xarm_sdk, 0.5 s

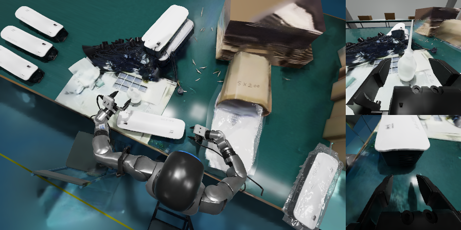R 252 20 38, -14 80 -59, 99 17 -1, 48. L 256 426 151, 97 -13 -19, -13 -99 1, 81. Camera 72 48 917, 25 12 -96, 42 -91 0
right.set_servo_cartesian([252.0, 19.7, 37.8, -179.4, -54.0, 99.0])
right.set_gripper_position(499)
left.set_servo_cartesian([256.0, 425.7, 151.4, 176.5, -79.2, -4.0])
left.set_gripper_position(844)

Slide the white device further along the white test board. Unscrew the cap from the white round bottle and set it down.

right.set_servo_cartesian([243.6, 50.0, 37.4, -179.3, -54.0, 99.0])
right.set_gripper_position(510)
left.set_servo_cartesian([305.9, 417.9, 137.4, 176.8, -78.9, -4.5])
left.set_gripper_position(556)
